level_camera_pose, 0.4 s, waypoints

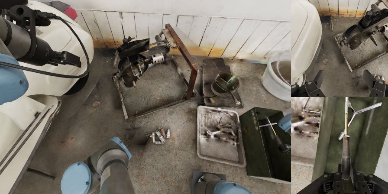R 693 739 82, 0 100 0, 100 0 -1, 21. L -305 323 335, 4 87 49, 99 2 -11, 88. Camera 939, -5 87 50, 100 5 0
R673685271500600500600500499021 L424581334504587549599502489088

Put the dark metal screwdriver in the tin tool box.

R673711270499600499600501499000
